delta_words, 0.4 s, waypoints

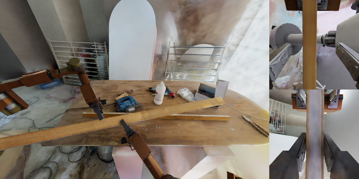R -53 376 267, -61 -47 64, 12 -85 -51, 17. L -150 351 274, 51 50 -70, 13 -85 -51, 58. Base. Camera 614, 0 57 82, 100 -1 0

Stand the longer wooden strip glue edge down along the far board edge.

R up 2 near 1 tipaway 0 close 17 L right 5 down 11 near 13 tipaway 0 close 53 B500500500
